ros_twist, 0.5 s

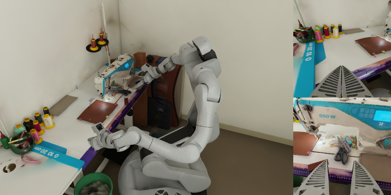R 146 -478 94, 70 -31 -65, -40 -92 0, 78. L 475 82 94, 51 -65 -56, -79 -62 0, 0. Base. Camera 306 1095 1057, -13 -82 -56, -99 16 0

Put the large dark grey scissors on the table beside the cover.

right_twist: {linear: {x: 0.059, y: -0.036, z: -0.076}, angular: {x: 0.03, y: 0.05, z: -0.10}}
right_gripper: {position: 0.077}
left_twist: {linear: {x: 0.000, y: 0.000, z: 0.000}, angular: {x: 0.00, y: 0.00, z: 0.00}}
left_gripper: {position: 0.000}
cmd_vel: {linear: {x: 0.000, y: 0.000}, angular: {z: 0.000}}
